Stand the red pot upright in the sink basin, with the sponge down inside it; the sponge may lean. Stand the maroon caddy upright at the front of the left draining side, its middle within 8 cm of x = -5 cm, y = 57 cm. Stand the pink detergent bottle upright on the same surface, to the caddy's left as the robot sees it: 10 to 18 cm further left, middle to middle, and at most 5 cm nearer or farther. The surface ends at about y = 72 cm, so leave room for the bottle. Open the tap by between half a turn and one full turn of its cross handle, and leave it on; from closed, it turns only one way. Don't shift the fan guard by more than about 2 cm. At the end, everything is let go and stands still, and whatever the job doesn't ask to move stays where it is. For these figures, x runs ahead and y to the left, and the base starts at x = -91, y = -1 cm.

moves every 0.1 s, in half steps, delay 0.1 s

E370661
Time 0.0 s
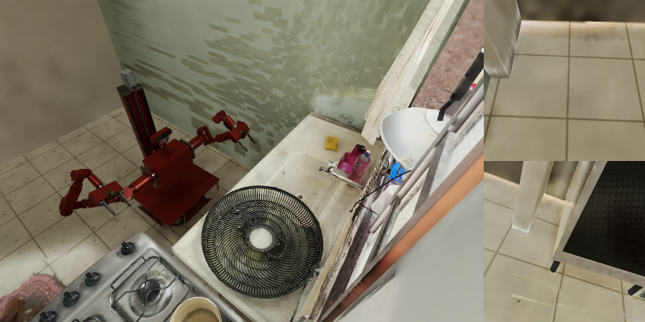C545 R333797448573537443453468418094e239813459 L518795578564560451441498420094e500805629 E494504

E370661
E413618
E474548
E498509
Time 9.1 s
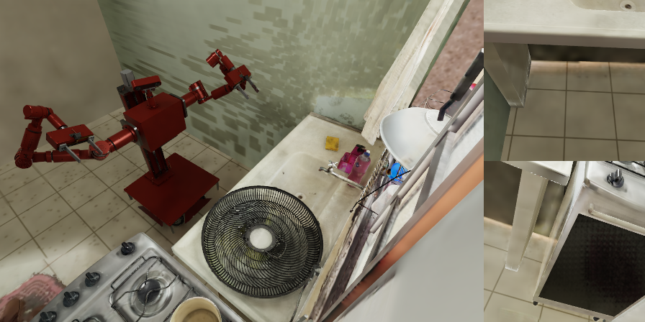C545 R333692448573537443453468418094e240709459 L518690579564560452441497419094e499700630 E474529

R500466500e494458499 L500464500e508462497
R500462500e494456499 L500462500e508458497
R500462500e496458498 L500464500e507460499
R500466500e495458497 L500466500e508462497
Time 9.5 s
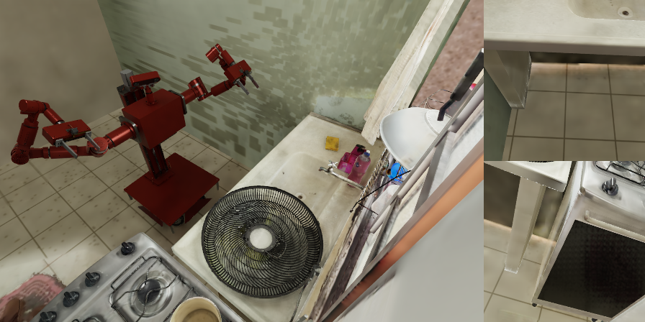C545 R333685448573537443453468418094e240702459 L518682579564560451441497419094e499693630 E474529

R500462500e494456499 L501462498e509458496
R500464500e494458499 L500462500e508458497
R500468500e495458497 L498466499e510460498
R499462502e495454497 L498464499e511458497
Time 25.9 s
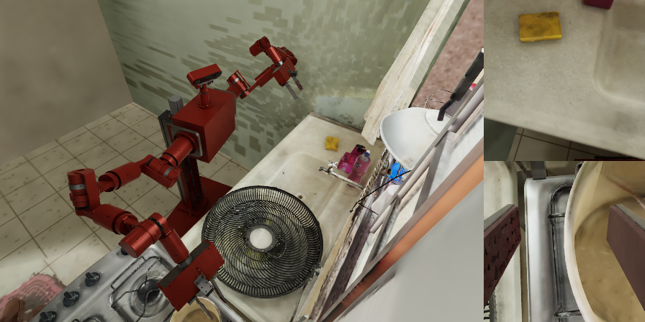C545 R485696298543581461433500425047e391646353 L577669544561574473459500409094e570649603 E474529

R498504499
hold
hold
R500498500500500500460
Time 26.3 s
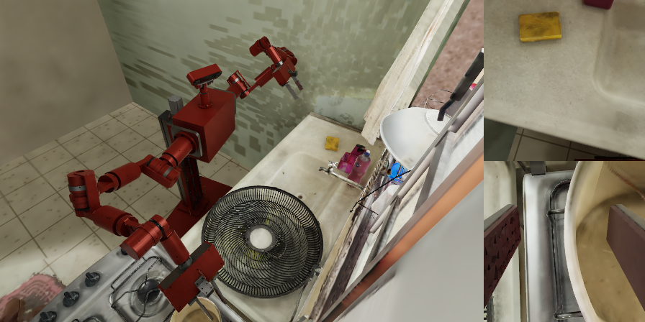C545 R485698298543582461433500425047e390647353 L577669544561574473459500409094e570649603 E474529

R500498500500500500460
R500500500500500500469
R500500500500500500489
R500498500500500500494
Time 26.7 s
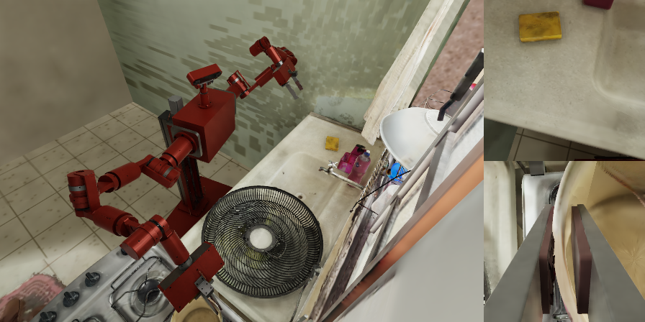C545 R485698298543582461433499425007e390647353 L577669544561574473459500409094e570649603 E474529

R500498500500500500494
R500500500500500500494
R500488500
R500474500
R500466500
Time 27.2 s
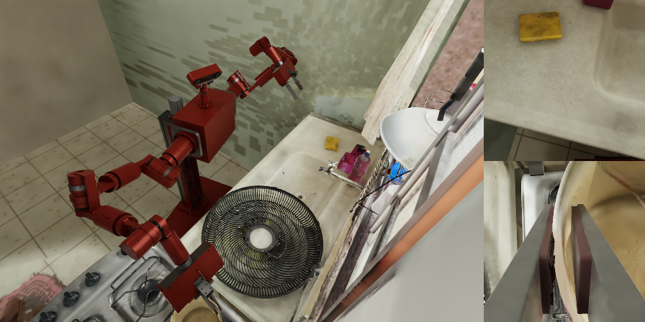C545 R484697298542582461433500426007e391647353 L577669544561574473459500409094e570649603 E474529

R503464500
R503464500
R501466498
R500480500
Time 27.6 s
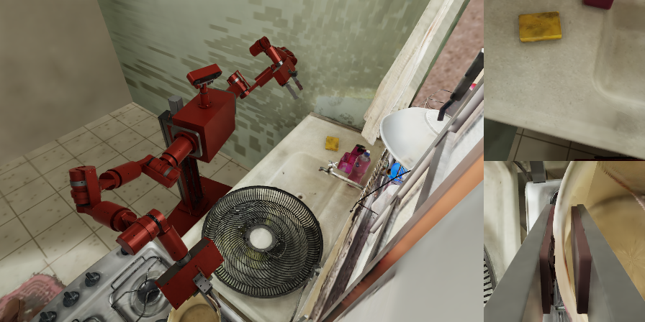C545 R484691298542582462433500426007e392644354 L577669544561574473459500409094e570649603 E474529

R502492501
hold
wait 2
R511496530500490500494
R523496563500482500494
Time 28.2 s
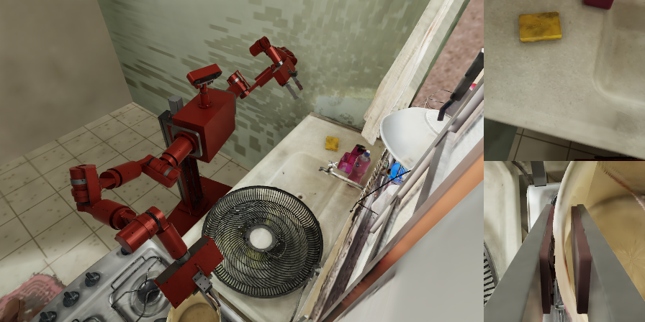C545 R485689300543582463435500424007e392643355 L577669544561574473459500409094e570649603 E474529

R533492595500476500494
R537490612500472500494
R543488621500470500494
R543490627500470500494
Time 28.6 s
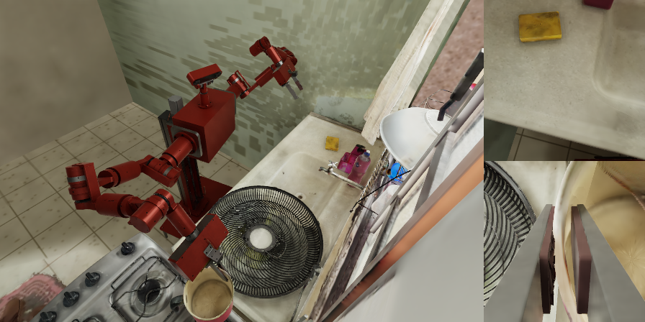C545 R492688320548583471448500414007e391642356 L577669544561574473459500409094e570649602 E474529

R545490628500468500494
R545492628500468500494
R546496626498468499494
R546498626498468499494
